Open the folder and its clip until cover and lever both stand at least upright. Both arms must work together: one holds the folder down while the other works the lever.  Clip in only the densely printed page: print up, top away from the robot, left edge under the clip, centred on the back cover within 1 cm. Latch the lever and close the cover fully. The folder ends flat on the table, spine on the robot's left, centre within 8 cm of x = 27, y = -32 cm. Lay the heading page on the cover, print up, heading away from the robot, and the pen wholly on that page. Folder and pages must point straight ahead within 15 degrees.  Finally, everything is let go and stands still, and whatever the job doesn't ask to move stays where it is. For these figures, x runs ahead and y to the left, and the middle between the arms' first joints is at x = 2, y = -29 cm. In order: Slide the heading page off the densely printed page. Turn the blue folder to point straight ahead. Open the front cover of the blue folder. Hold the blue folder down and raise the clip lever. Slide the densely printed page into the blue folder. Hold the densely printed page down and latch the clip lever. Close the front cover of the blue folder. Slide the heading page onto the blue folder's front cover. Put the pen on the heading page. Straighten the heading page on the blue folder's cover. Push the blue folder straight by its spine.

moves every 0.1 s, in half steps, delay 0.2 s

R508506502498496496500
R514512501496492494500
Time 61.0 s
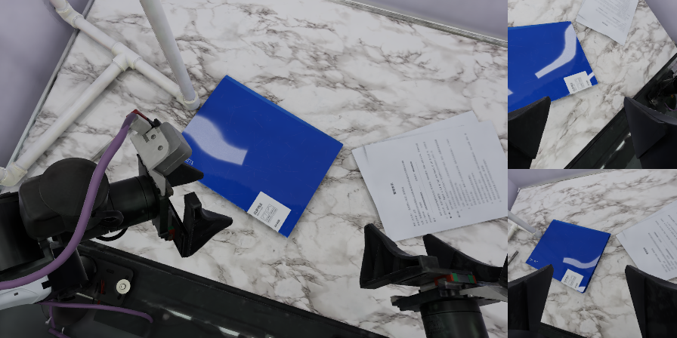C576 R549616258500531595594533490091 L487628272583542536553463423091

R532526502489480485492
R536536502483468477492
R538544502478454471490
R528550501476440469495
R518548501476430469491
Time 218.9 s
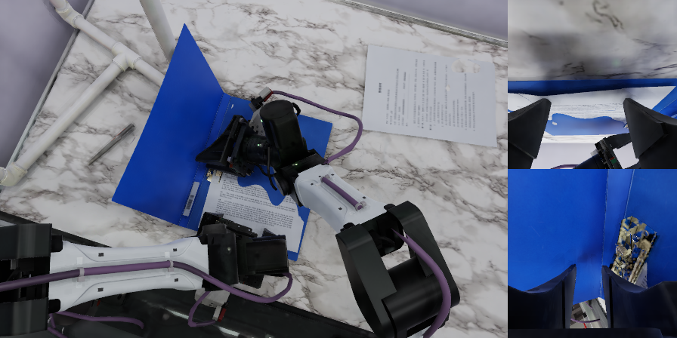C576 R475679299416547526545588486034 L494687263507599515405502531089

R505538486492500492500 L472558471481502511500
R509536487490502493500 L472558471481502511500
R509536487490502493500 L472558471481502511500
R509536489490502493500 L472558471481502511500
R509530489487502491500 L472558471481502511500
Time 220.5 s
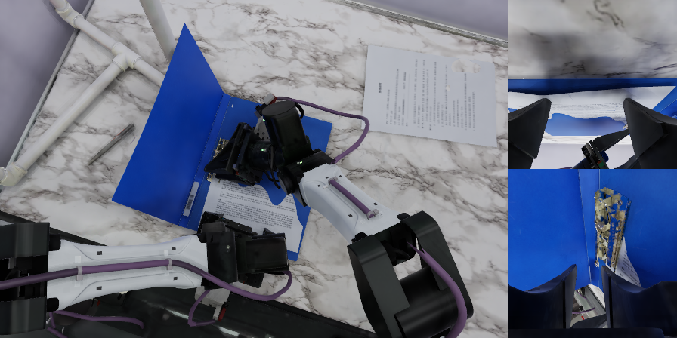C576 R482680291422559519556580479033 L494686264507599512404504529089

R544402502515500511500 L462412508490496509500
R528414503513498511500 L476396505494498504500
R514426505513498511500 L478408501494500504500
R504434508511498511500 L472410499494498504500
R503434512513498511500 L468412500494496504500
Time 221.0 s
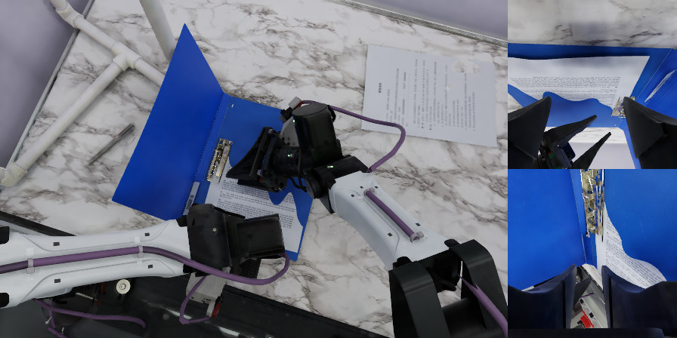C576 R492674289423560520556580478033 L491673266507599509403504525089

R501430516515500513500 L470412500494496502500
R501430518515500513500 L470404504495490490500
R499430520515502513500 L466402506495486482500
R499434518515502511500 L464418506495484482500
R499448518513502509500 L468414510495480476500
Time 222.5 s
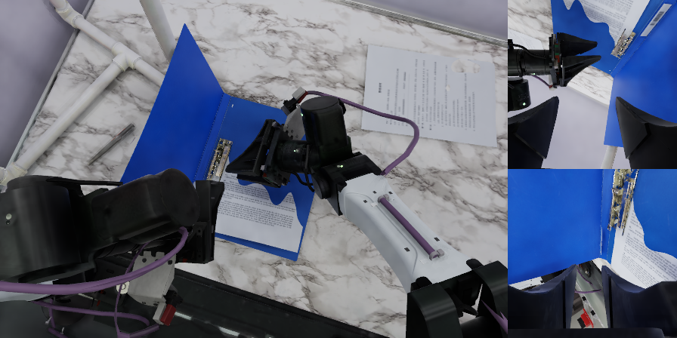C576 R492664290419554523552584484033 L479629273545587518411546503070

R500510500 L441464515505478480492
R500510500 L433468518503474480493
R502508500 L427474520503468482494
R502506500 L443488517499474488495
L437500513497468490500
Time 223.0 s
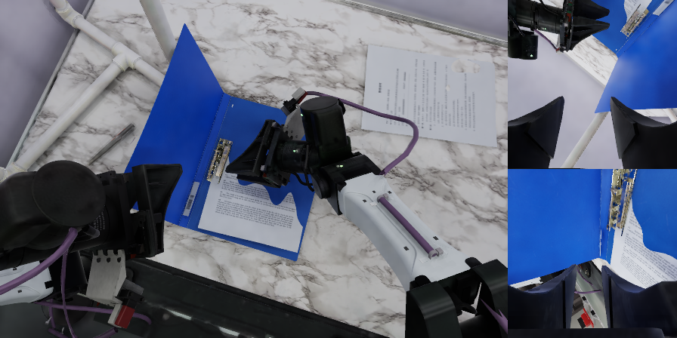C576 R492665290419555523552584483033 L470618275557577528421561496055

L429512514492460492500
L415524516488452493494
L405524517488446493494
L403524515487444491493
L405524513487444491500
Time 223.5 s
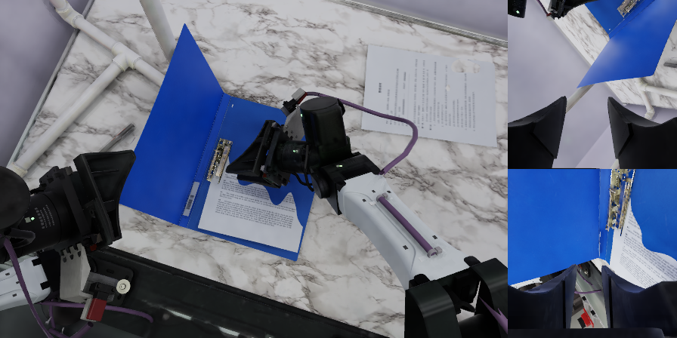C576 R492665290419555523552584483033 L455615278557570542432569478047

L405526515486444491494
L409524513486446491500
L436522507488462495500
L454522498488472493500
L464522496488480493500
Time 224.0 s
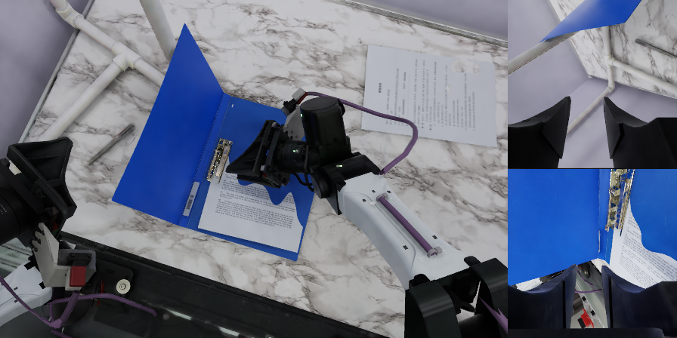C576 R492665290420555523552584483033 L437616282544569558448572454041

L462520498490480493500
L468518498492484494500
L484518495492494494500
L492516494494498494500
L492516496494498494500
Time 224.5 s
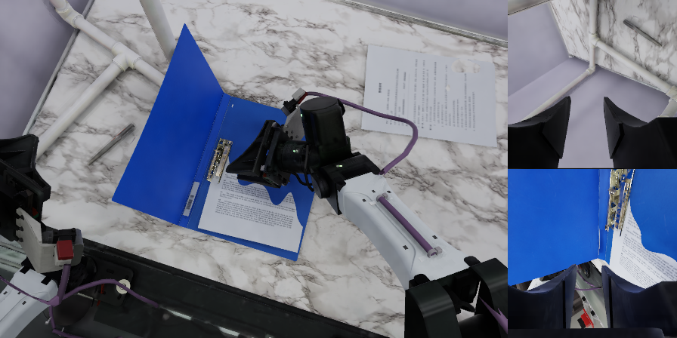C576 R492665290420555523552584483033 L428617283535569563462572442041

L496514496494500496500
L496514496494500496500
L500514496494502496500
L500514498496502496500
L504512498496502496500
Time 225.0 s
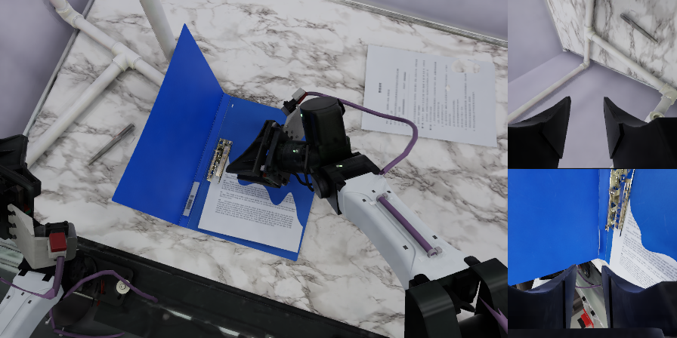C576 R492665290420555523552584483033 L424618284531570565467572438041

L506512498496504496500
L508512498496504496500
L508512498494504496500
L508512498494504498500
L508512498494504498500
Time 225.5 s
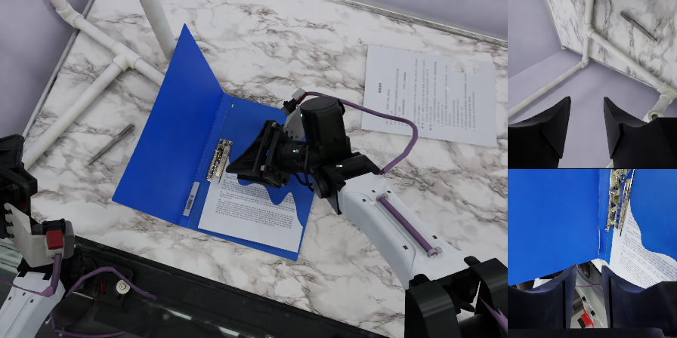C576 R492665290420555523552584483033 L423618284531569565468572438041

L506512498496504498500
L504510498
L504508500
hold
hold
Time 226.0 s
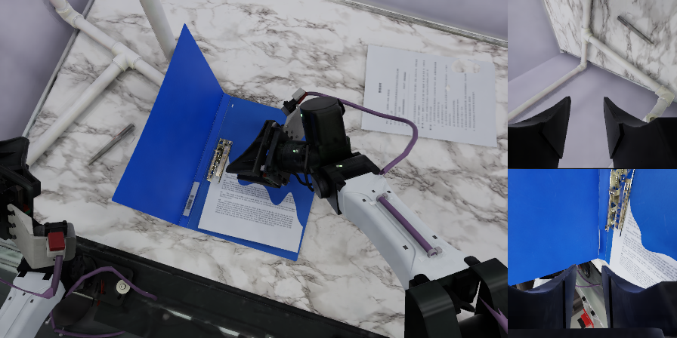C576 R492665290420555523552584483033 L424619283533570563468571438041

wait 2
R499490490502502496500
R499480482504506492500
R498458464509512484510
R495430444515516477510
R491420446515514479508
R489416448517518475508
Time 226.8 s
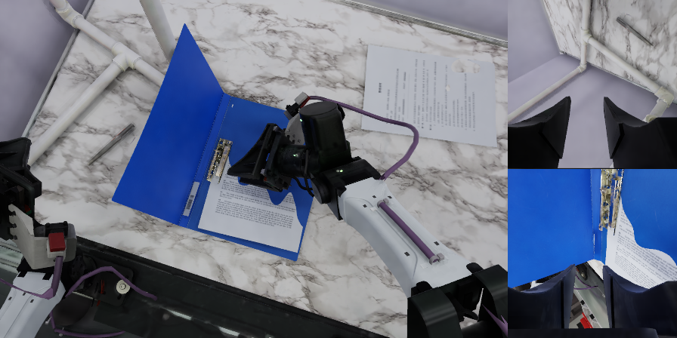C576 R492664287425560527557580482042 L424619283534570562468571437041

R495432450513524471507
R499454448506526470505
R487450449506526468507
R480446459508530466507
R478452471508528468505
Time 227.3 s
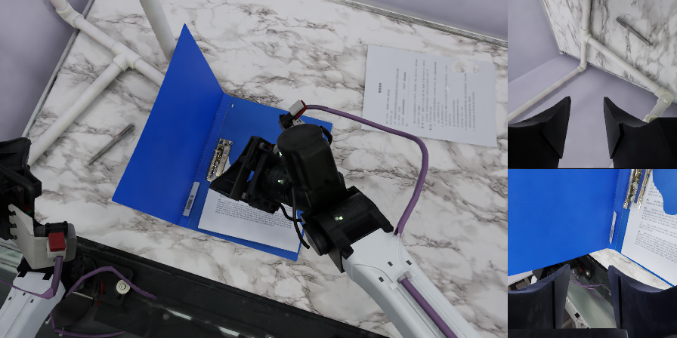C576 R488650278434564539565575487050 L424619283534570562468571437041

R467436484514530469507
R466428492516532469506
R468430494517532471505
R462438494514532469506
R466458492512534465506
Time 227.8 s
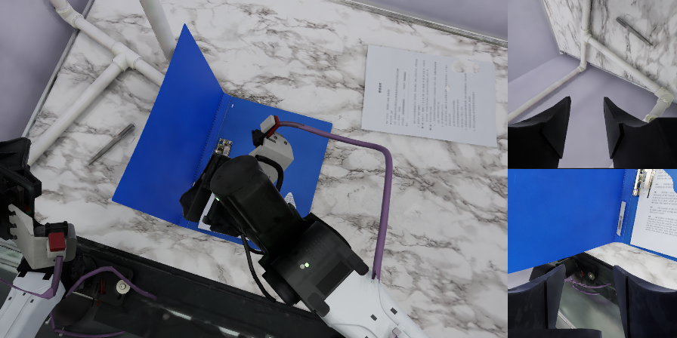C576 R478639272450571550575564485061 L424619283534570562468571437041

R472466493510532463505
R466464494508528470500
R466460496509526474500
R470466500507522478500
R468484508505518480500
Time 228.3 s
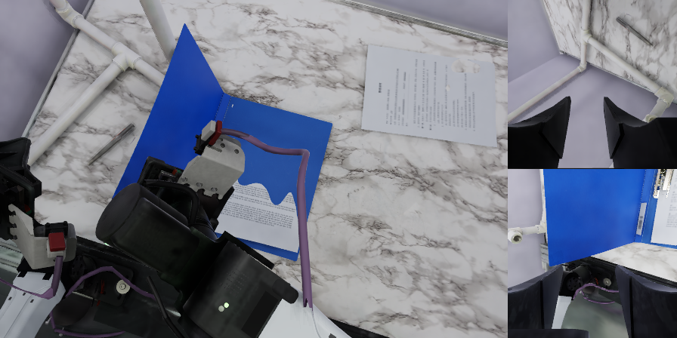C576 R464629270466572561581555481067 L424619283534570562468571437041

R467502514503514482500
R477522529501512486500
R488536535501508488500
R502542532501506490500
R506532536504506492500
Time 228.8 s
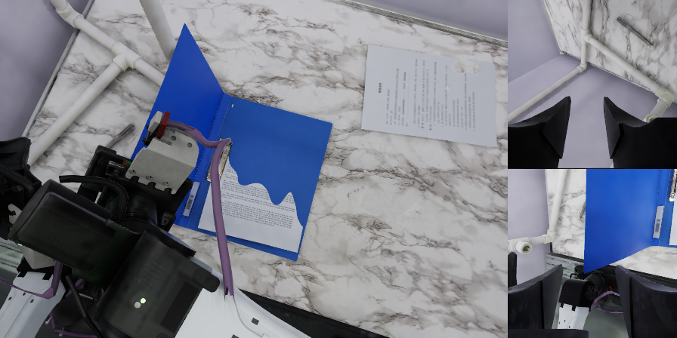C576 R453629273475573564583550476067 L424619283534570563468571438041

R510528532504504494484
R513532525504502492484
R521532511501500490479
R526524503501500488489
R536508496501498488489
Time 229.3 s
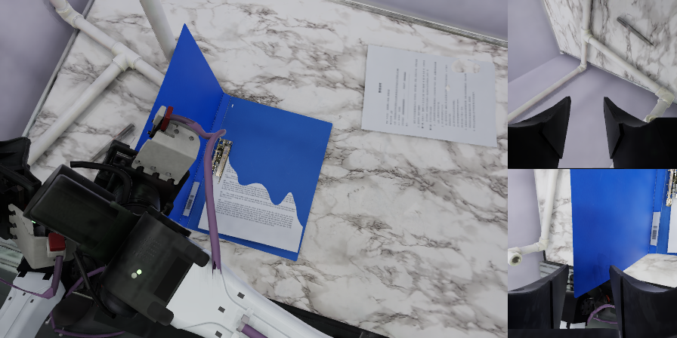C576 R455635277479574563584547473050 L424619283534570563468571438041

R546492492503498486495
R561482487503498486493
R573472482503498486495
R585470480503500486493
R589472477503500486500
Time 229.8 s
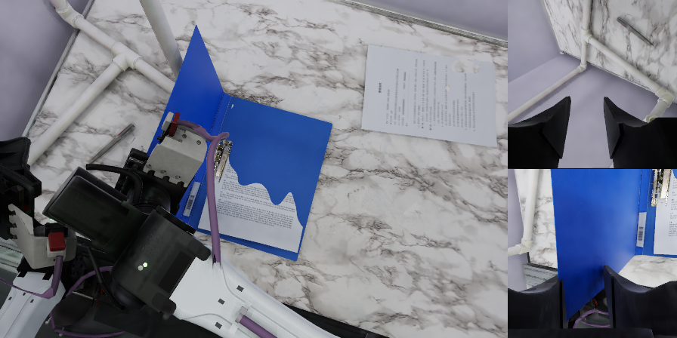C576 R458640276482577561587542473037 L424619283534570563468571438041

R593476473506500492500
R593478471506498498500
R593480471509498510500
R583476474511496523500
R577486476510494532500
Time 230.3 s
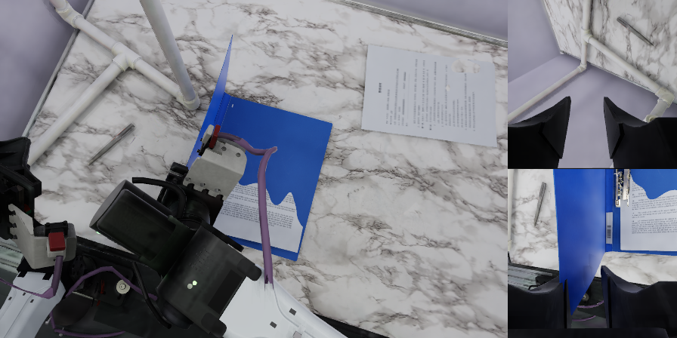C576 R476641270487579560589536471032 L424619283534570563468571438041

R569494478508490536500
R555502485500484536500
R547510488494478536500
R537514488488472535500
R533520482484466533500
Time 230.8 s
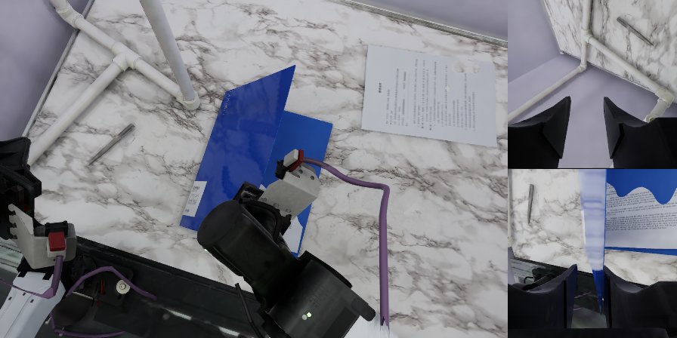C576 R494645266474577558581550470032 L424619283534570563468571438041

R527522477480460533500
R525522475480458533500
R523528471480456533500
R522532469482454533500
R522542469482454531500
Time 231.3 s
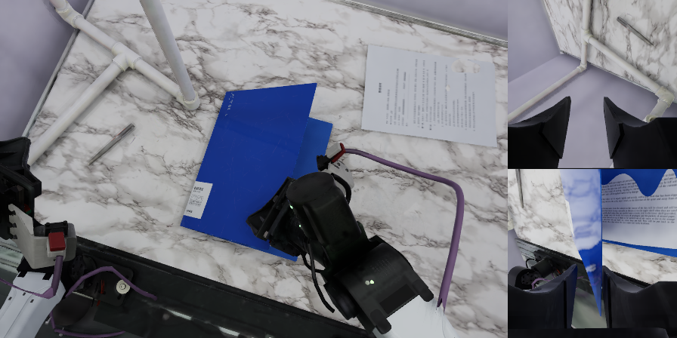C576 R504652265456579542575558469032 L424619283534570563468571438041

R524556469481456527500
R522566469487462521500 L500506504496496500495
R522568469495468516500 L500512508492490498495
R517560473503476514500 L503526520484480497500
R513554481507482512500 L506540530478468495500
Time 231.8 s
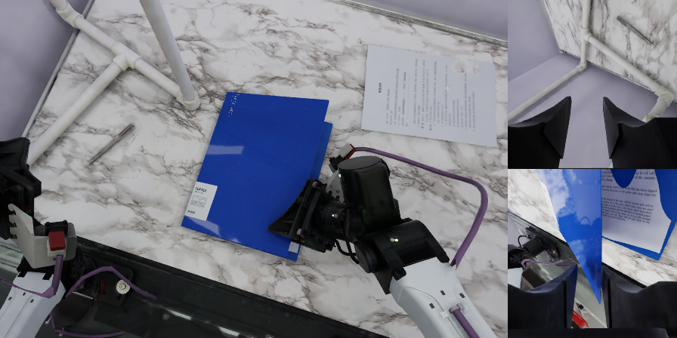C576 R513664262440577522571564470032 L424619283532571563468571437038

R511546487509486510500 L502550540472456495500
R510542491508488508500 L496554544472448495500
R508532494508488506500 L492548542476444493500
R506524494506490506500 L494540536480450493500
R504516494504492506500 L497530528484458493500
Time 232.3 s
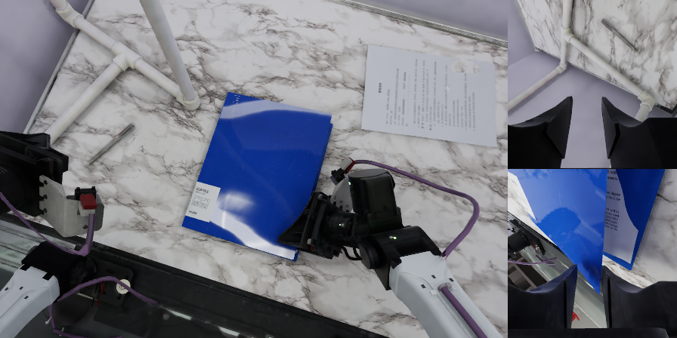C576 R517676258437575518571566474032 L426628289524580555478559422036

R500508494504492506500 L501516516492472494500
R500506492502492506500 L503514512494478494500
R502504492502492504500 L504510508494482494500
R501506490502494504500 L507514510492484496500
R503506490500494504500 L507514510492484496500
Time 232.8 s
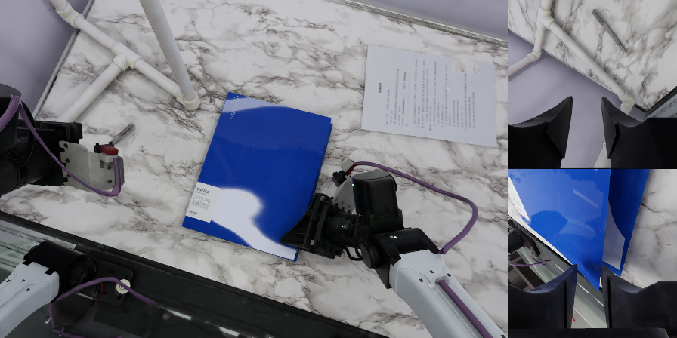C576 R518679258436575519571567476032 L425634294514586550497550414036

R501506488500494504500 L507516512492484496500
R501504488500492504500 L507512510494484496500
R501504488500492504500 L506508508496488496500
R499504488500492506500 L504502504498492498500
R497502488498494506500 L504498500
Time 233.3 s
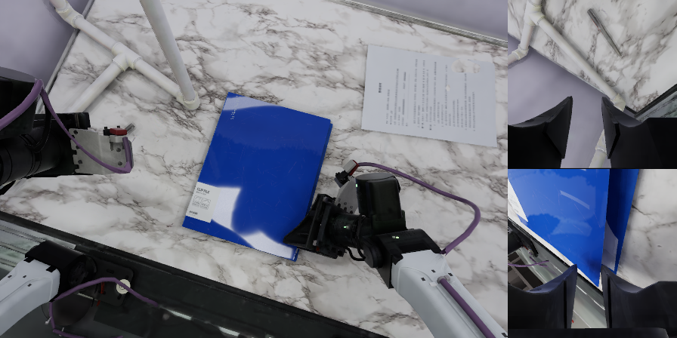C576 R520680259436575520571567477032 L425638297510589544506544410036

R495502486498494506500 L504496498
R493500488498494504500 L504496498
R493500488498494504500 L504496498
R495498490498494504500 L504496498
R498500492 L504496498
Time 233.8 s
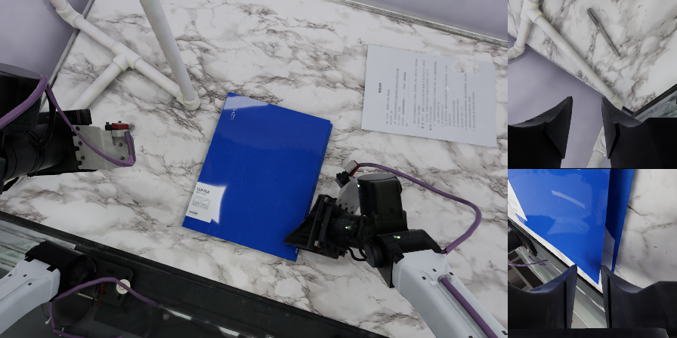C576 R520680258436574520571567477032 L425638297509589544508544410036

R498500492 L502496498
R500500494 L502496498
R500500494 L500496500
L500496500
R500500496 L500496500
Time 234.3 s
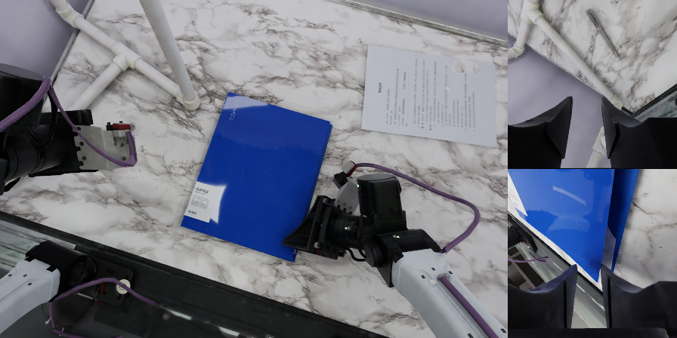C576 R519680258434573518570569479032 L426638297509589544508544410036

L500496500
L500496500
L500496500
L500496500
hold
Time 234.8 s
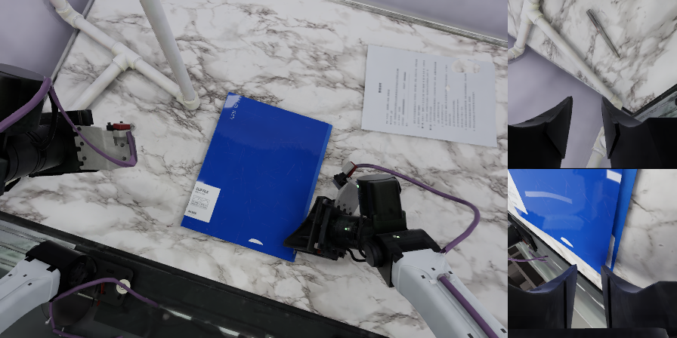C576 R520680257434573517570568478032 L426638297509589544508544410036

hold
hold
hold
hold
R512502499 L501516510490486499500
R524504497 L503534522482474497500
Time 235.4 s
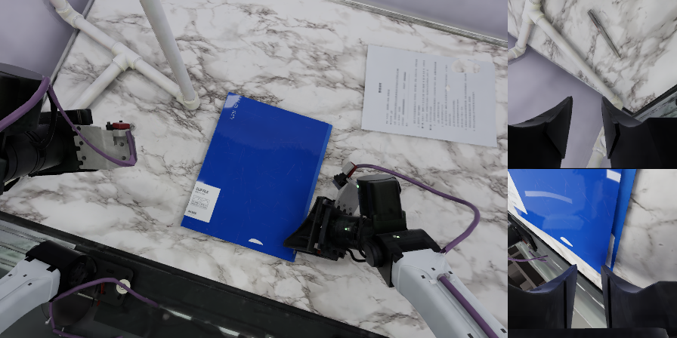C576 R520680257434573517570568478032 L426638297510589545508544411036

R536496490 L504550534474462495500
R541488486 L504562540468456496500
R547474488504488498500 L502560542470452496495
R554462495508480496500 L502552544476448493495
R565460515513466489500 L504546542480448491500
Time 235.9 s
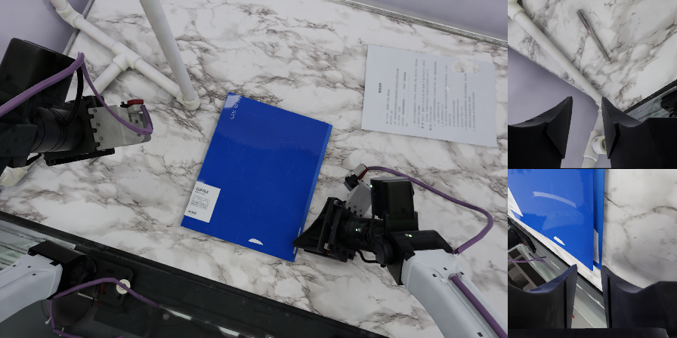C576 R525681256435574518570567475032 L427646301503595531521529407035

R572460532519456487500 L504552540478448491500
R578472534517446483500 L500558530476448493500
R581484524511442479500 L501562522474450491500
R558492505507454484500 L501546510482462491500
R562492505507454482500 L498550508482464491500
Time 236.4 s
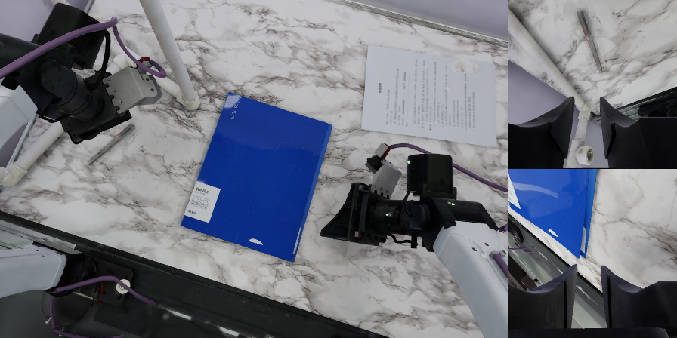C576 R540674264438577512577563495032 L427657309496599513551513415032

R569490508509452480500 L498554506482464491500
R557492511505460484500 L498546506484472493500
R567492519507458482500 L498562506486478495500
R571490514507456480500 L496568506490482495500
R559490513505462482500 L498558506494486494500
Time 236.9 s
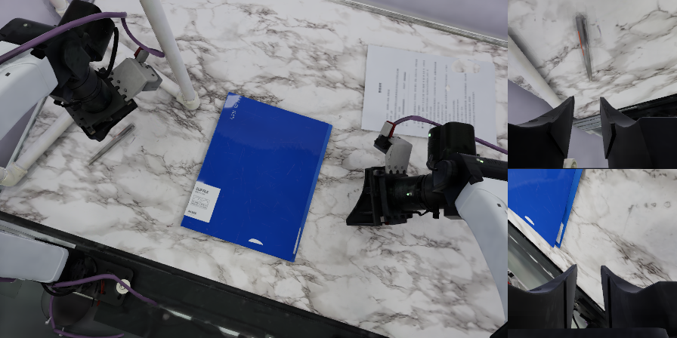C576 R551672268443582505581556517032 L426666310496600501565504424032

R565490519507458482500 L494558498492490494500
R573490516505456480500 L493552488492494496500
R561492513503464484500 L493542484492496496500
R567494521505460482500 L493536480492496496500
R569496520505456480500 L493530480490496497500
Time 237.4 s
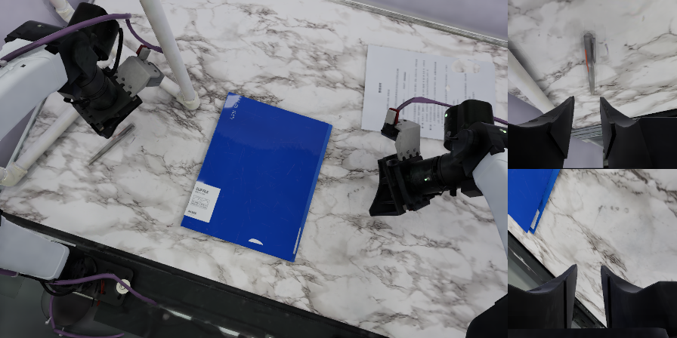C576 R562671275451587499581545538032 L427672314498600503568504427032

R578498540507448478500 L493526478490496499500
R581506550509446476500 L493524476490496499500
R560506529503458482500 L493524476488496499500
R559506527503458480500 L493522478490496499500
R564504531503456480500 L495514486492498498500
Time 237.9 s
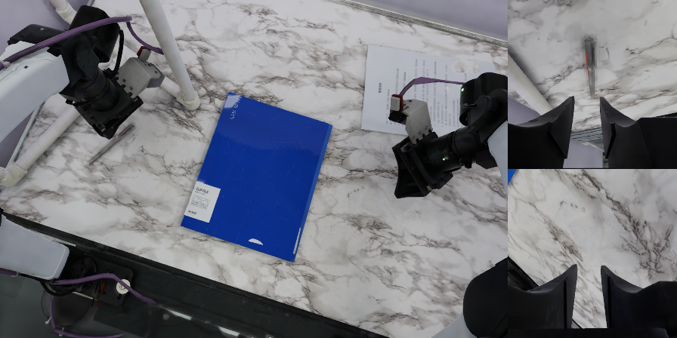C576 R574671284462592496573533560032 L426674313498600502569503428032

R554502529503464482500 L497506490
R558506535505460482500
R562508533503456480500
R554504529503464482500
R560506537503462480500
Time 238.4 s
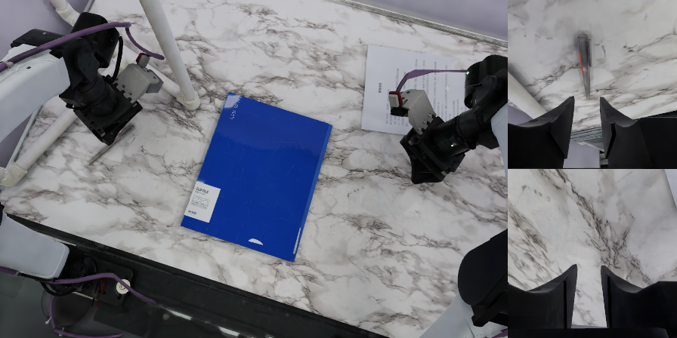C576 R583672292472596494562523575032 L426676311499600499570500429032

R564508535503458480500
R554504531503464482500
R558508535503462482500
R560508535501460480500
R554504535503464482500
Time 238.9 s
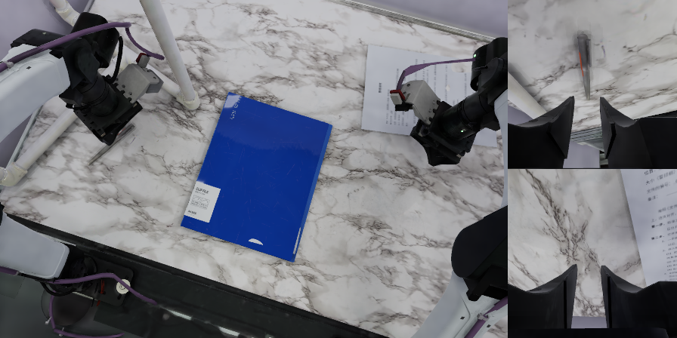C576 R592674300482598495547513587032 L426676311499600499570500429032

R548512532501464482500
R541514522499466484500
R540512530501468484500
R533512524501472486500
R527514521501476486500
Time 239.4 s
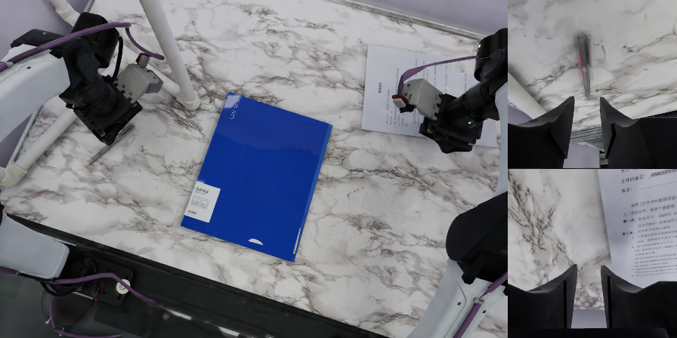C576 R599676308491600497531505595032 L426676311499600498570500429032

R523512517499480488500
R521514521501482488500
R521516521501484488500
R519516521501486490500
R519510521503488490500
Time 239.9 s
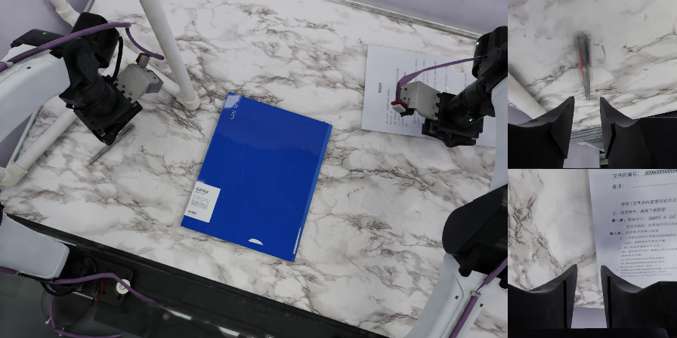C576 R602679311496600497521503598032 L426676311499600498570500429032

R517510519503488490500
R515508517503490490500
R513506513502492492500
R508506508500494494500
R508506504498494494500
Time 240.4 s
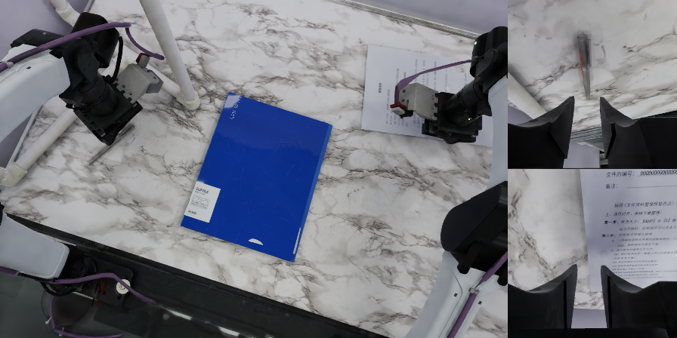C576 R603680313498600499516501599032 L426676311499600498570500429032

R508506504498496494500
R508506504498496494500
R506504506
R504500506
R502496504
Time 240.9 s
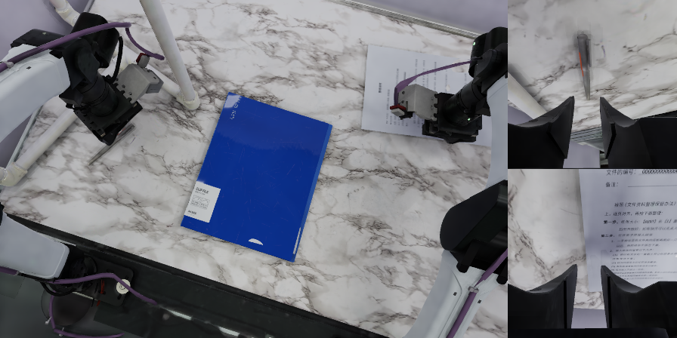C576 R604681313499600498515502599032 L426676311499600498570500428032

R498494502
R496496500
R496498500
R496500498
R496500498
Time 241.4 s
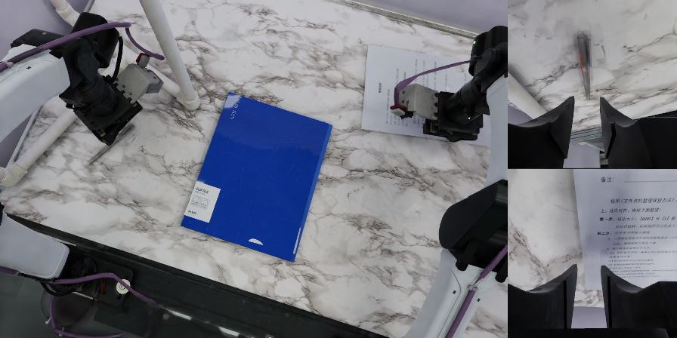C576 R605681314501600499514501599032 L426676311499600498570500428032

R496500498
R496500498
R498500496
hold
hold
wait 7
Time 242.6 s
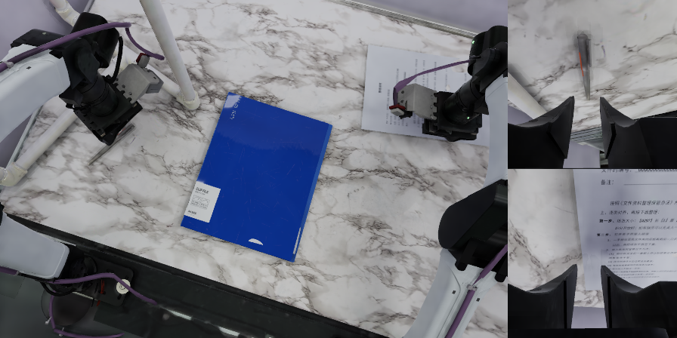C576 R605681314501600499514501599032 L426676311499600498570500428032

hold
R500496500
R500496502
R502498500 L500508502500498500500
R502502498 L500514502
R502508496 L500530504502494500500
R504508498506502498500 L500540506502492500500
R507496510510502497500 L501536510502492500500
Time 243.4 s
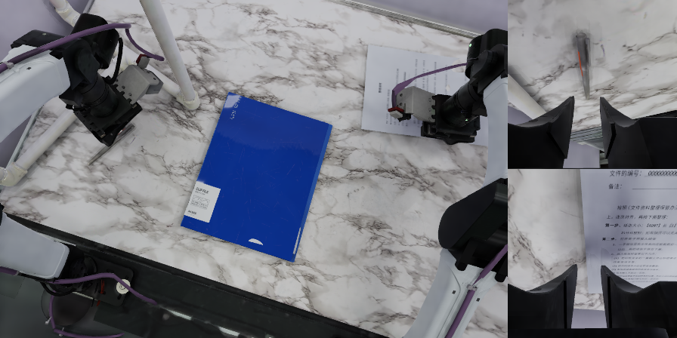C576 R604684311499600495514505599032 L426676311499600498570499429032

R509486518514502495500 L501536512502492500500
R509490520512502497500 L503536512502492500500
R509492516512502497500 L502538508498492500500
R509494516510502497500 L502538506498492500500
R509498514510502497500 L502536506498494500500
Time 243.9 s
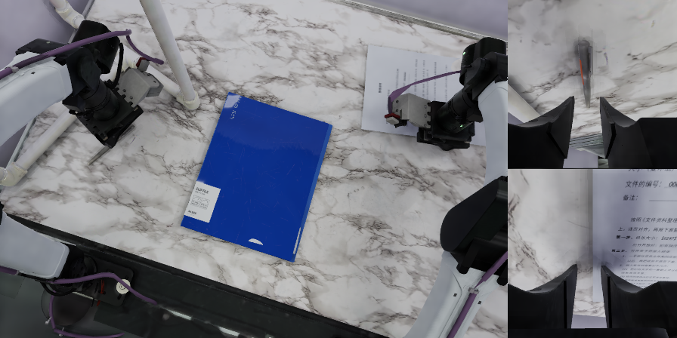C576 R604686311499600495514505599032 L425680311499600500571500430032

R509498514508502498500 L502532504
R509502512508502498500 L502532504
R509504512508502498500 L502532504
R509504512506502498500 L502530504
R509504512506502498500 L502528502
